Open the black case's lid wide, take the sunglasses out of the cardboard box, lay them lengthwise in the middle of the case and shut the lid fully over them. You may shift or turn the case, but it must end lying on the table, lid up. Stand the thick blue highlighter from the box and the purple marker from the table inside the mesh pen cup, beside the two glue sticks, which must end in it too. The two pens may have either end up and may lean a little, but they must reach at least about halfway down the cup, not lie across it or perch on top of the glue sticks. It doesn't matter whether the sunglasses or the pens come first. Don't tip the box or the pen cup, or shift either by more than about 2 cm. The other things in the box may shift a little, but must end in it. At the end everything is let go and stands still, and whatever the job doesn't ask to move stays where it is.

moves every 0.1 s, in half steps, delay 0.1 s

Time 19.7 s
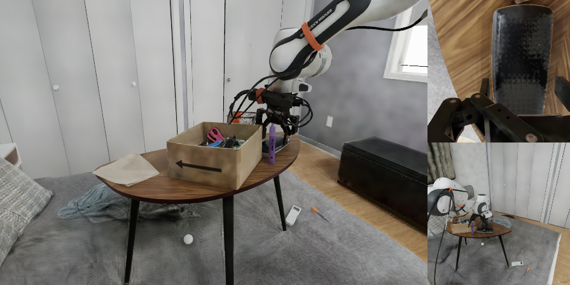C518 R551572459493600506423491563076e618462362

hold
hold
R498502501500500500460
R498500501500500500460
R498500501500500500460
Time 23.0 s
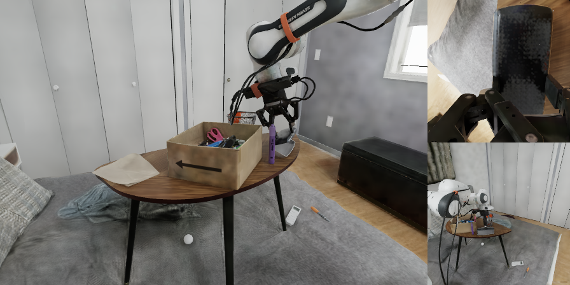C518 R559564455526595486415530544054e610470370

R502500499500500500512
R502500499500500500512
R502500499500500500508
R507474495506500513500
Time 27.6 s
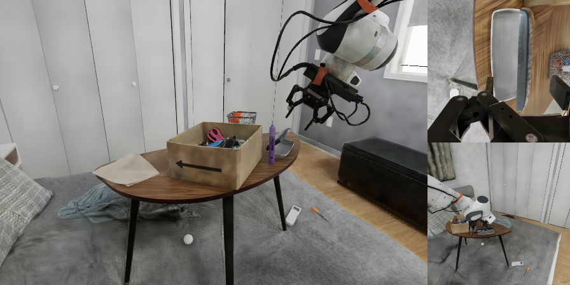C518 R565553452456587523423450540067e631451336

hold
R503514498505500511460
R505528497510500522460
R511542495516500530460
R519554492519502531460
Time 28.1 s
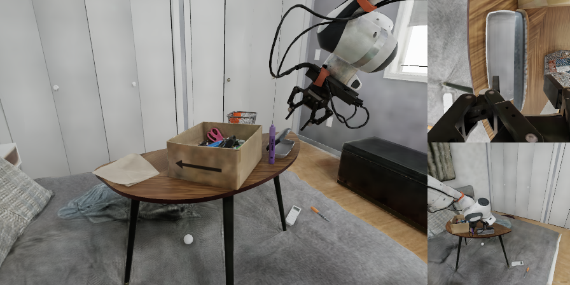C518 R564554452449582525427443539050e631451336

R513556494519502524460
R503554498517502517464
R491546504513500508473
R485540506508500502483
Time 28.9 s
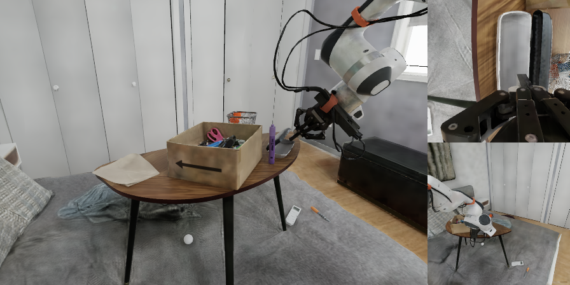C518 R562566452436571531438429533000e629453343

R492518510
R492520510
R491520511
R492518510
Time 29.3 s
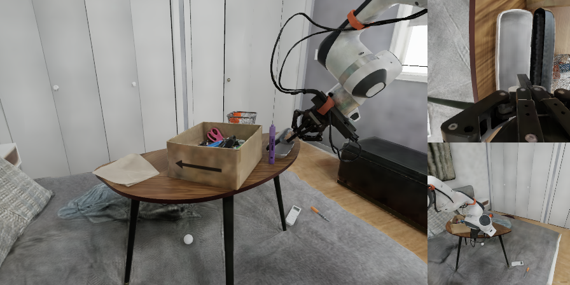C518 R561568453436570531438429533000e628454346

R496514508
R498510504
R501506502
R501504502
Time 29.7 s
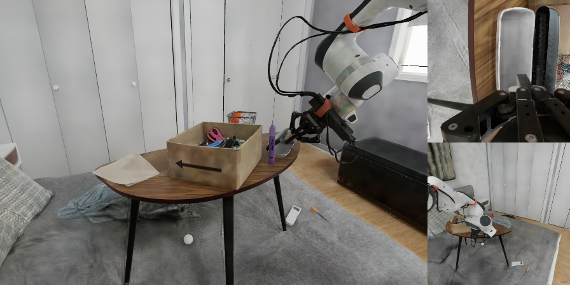C518 R560569454436570531438429533000e627454348

R503504501
R503504501
R502504499
R502504499
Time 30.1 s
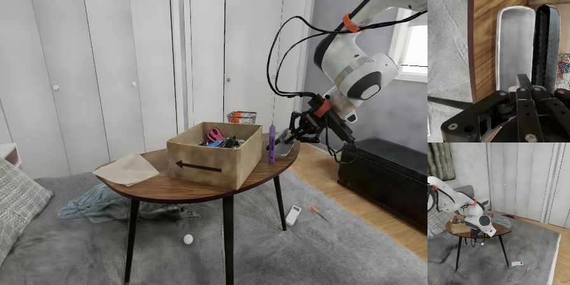C518 R560569455437571532437429533000e627454348

R504504499
R504502499
R504500499
hold
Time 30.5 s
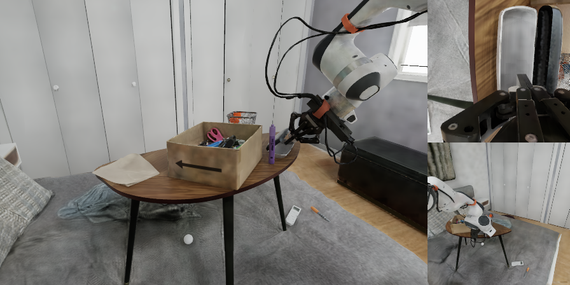C518 R560570455438571533437430532000e626454348

hold
hold
hold
R491492501498500501540
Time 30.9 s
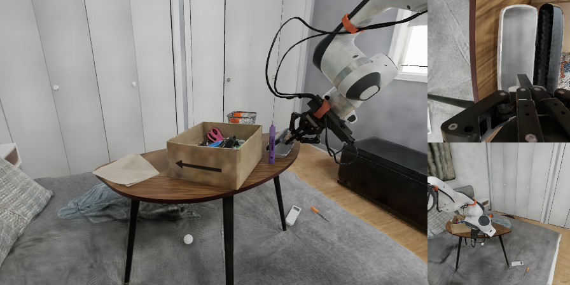C518 R560570455438571533437430532000e626454348

R483486507498500501540
R476480512498500501540
R473476517498502501540
R477480516498502501540
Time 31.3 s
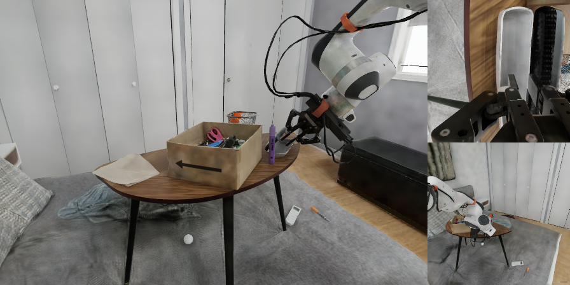C518 R558568455437571533437429532024e626454348

R482486513497502499535
R490494510499502498526
R494498509498500497517
R496500508498500497508
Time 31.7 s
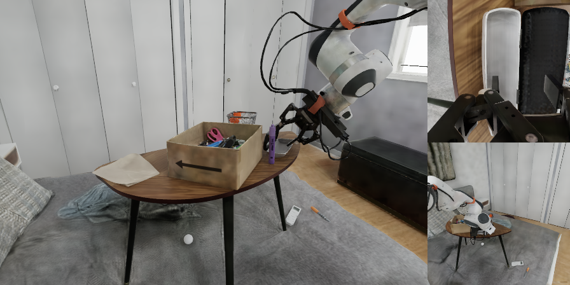C518 R556566456437570533438429532060e626454347

R496500508
R496500508
R497502507
R496502505
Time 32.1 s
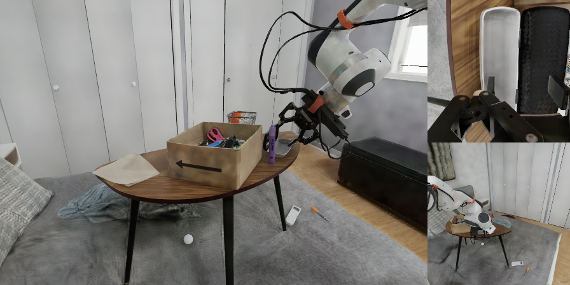C518 R556566456437571533437429532064e626454348

hold
hold
hold
hold
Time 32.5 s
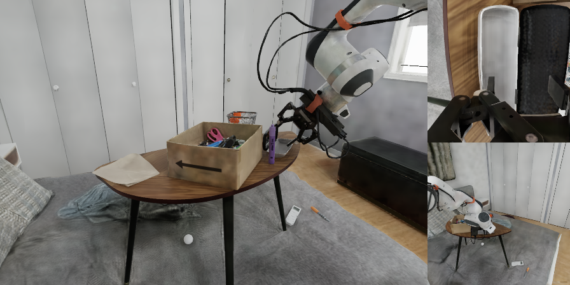C518 R555566457438571533437430533064e625455348

hold
hold
R502500499500500500468
R502500499500500500468
R516480491500500500470
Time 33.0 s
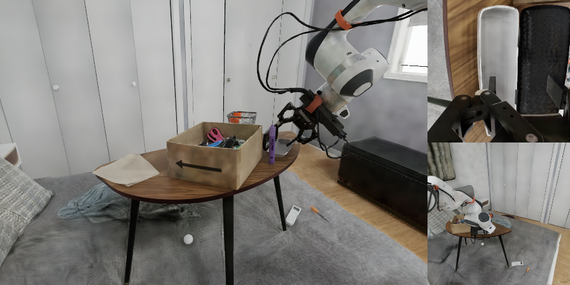C518 R555566457438571532437430533057e625455348

R529462485500500500481
R532430476495500493490
R529404461491500487500
R511390449485500479500
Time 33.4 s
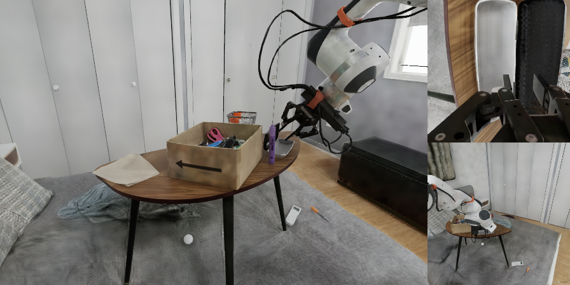C518 R558562458441574532434432533032e627454346

R505412448486500483500
R496412445483500475500
R483420437478500469500
R469414431475502461500
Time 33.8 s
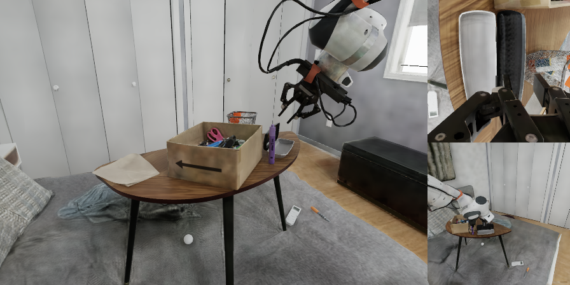C518 R557548454450582528426443537032e630451336

R451424429481504465500
R445442431486504469500
R443464432489504474500
R444482434491504477500
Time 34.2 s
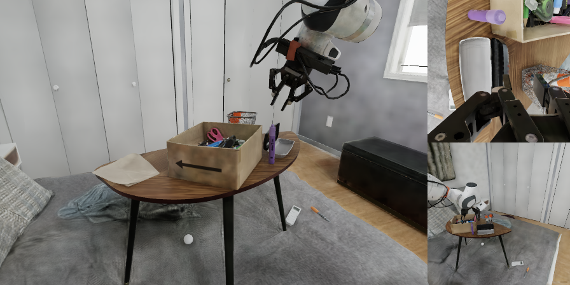C518 R548537444466591522418460541032e630451331

R442492433492504478500
R439496433494504480500
R433498432494504480500
R432498433494502480500
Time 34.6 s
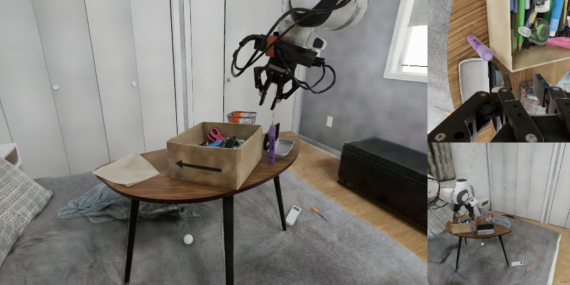C518 R538535435476595522415469543032e628451330

R431498436494502480500
R431498439494502480500
R431498439495504479500
R434498443494504480500
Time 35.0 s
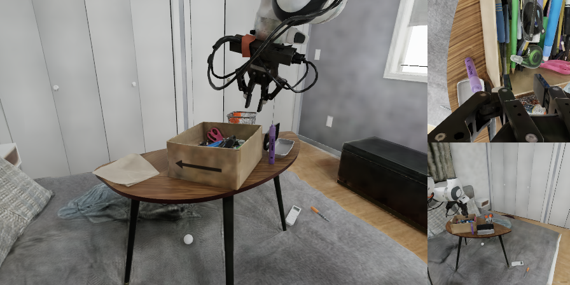C518 R526535425485596523413476544032e625451332

R452500458494502485500
R461500464494502487500
R471500472494502487500
R473500472495502486500
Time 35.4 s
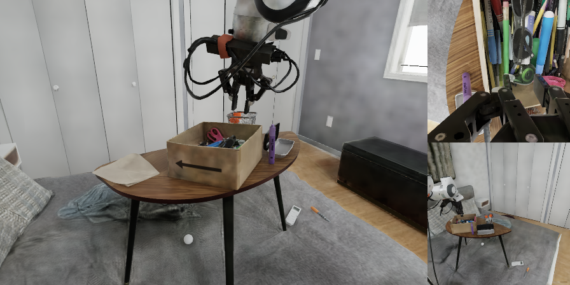C518 R518534419491597523413481545032e621452335

R476500473495502486500
R479500473495500489500
R484502477495500489500
R489502481494500492500
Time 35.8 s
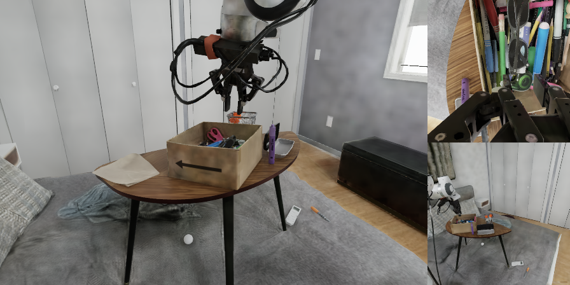C518 R513534415495597523413484546032e619453338

R492502481496500491500
R492502481496500491500
R494500480495500489500
R496500483494500492500
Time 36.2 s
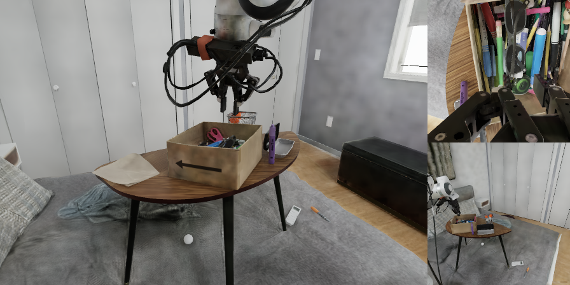C518 R511534414497597523412486546032e617454339

R501500487494500492500
R506502491495500493500
R509502492495500493500
R509502492495500493500
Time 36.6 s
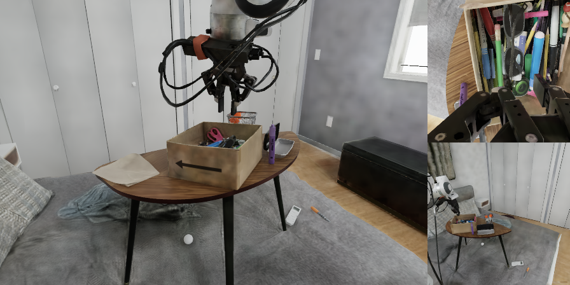C518 R509534413497597523412487546032e616454340

R509502492495500493500
R507502493
R504502495
hold
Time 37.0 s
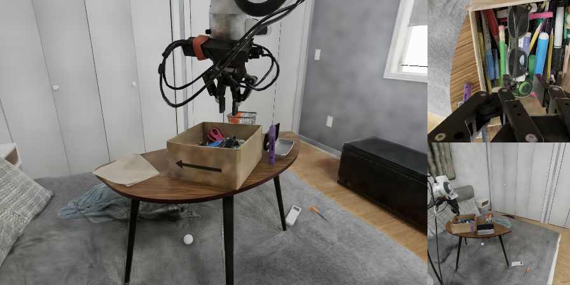C518 R510534412500598521412490547032e616454340

hold
hold
hold
hold
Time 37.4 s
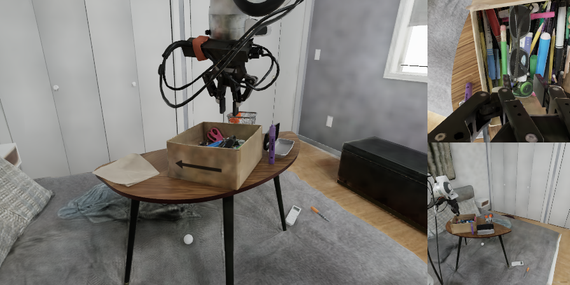C518 R510534412501598521412490547032e615455341

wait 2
R492528496504498499500
R483556493508498497500
R480566492509500496500
R477582494510500498500
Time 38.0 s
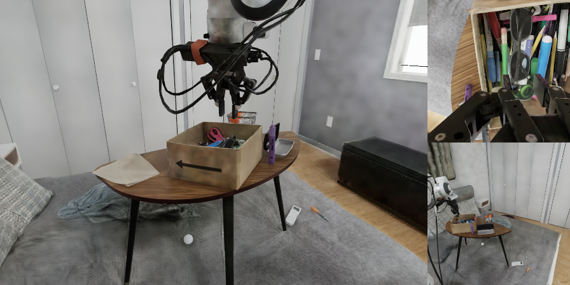C518 R510537411502598522412491546032e614455341

R479582498512502499500
R484570501512502499500
R490562507510502500500
R492552510508500502500
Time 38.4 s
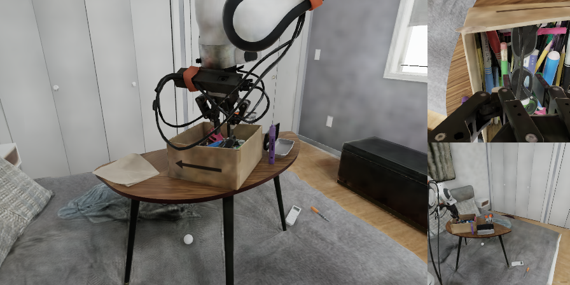C518 R507548410505597525411493546032e611457345

R495538511508500504500
R498532511506500505500
R498528508505500504500
R500526507505500504500
